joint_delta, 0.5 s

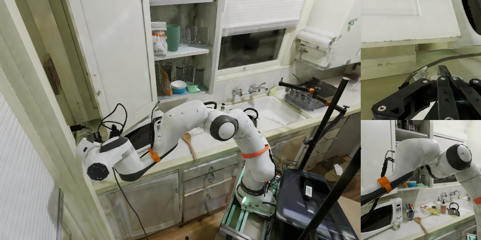R joints 20 35 34 -76 -88 93 15, 700 345 411, 73 -57 -37, -30 23 -93, 0. Camera -9 792 1095, 40 -69 -60, -87 -50 0

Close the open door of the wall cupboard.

R491536482559505513467501
